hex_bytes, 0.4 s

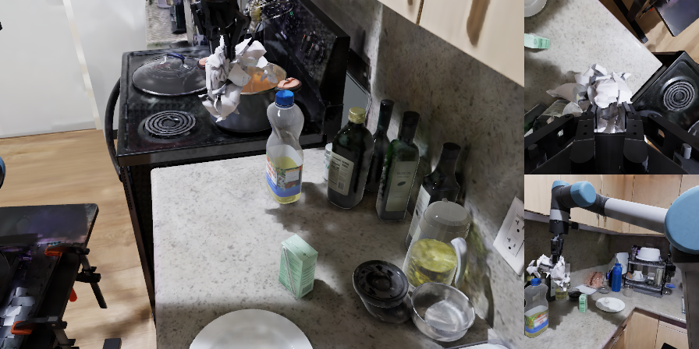R -80 328 850, -1 100 8, -80 -5 60, 28. Camera 719, 0 60 80, 100 0 0

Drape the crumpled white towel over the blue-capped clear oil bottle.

91C88380F79CAD631AFFD
